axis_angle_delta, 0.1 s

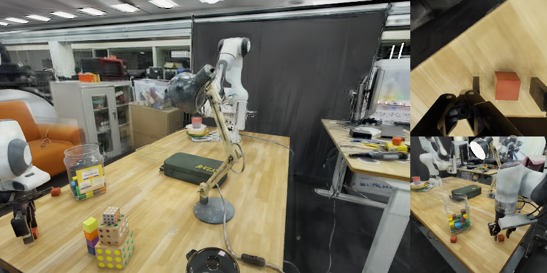R 331 202 19, -1 -1 -100, 48 88 -2, 62. Camera 155 -488 490, 83 46 -30, 49 -87 2

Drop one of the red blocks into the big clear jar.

position: 0.1 0.1 0.0; rotation: 0.82 -0.57 0.00 0.4; gripper: 5.7
